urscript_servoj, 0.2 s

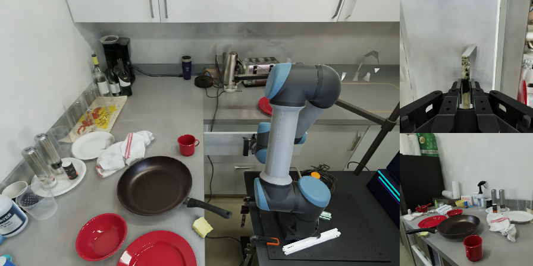R joints -275 -68 133 -40 86 88, 110 -515 -75, -1 -90 -43, 0 -43 90, 11. Camera 408 510 801, 2 -78 -62, -100 -2 0
servoj([-4.7918, -1.1835, 2.3218, -0.6962, 1.5054, 1.5379])
rq_move(223)

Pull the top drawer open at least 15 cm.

servoj([-4.8030, -1.2147, 2.3851, -0.7292, 1.4930, 1.5335])
rq_move(255)
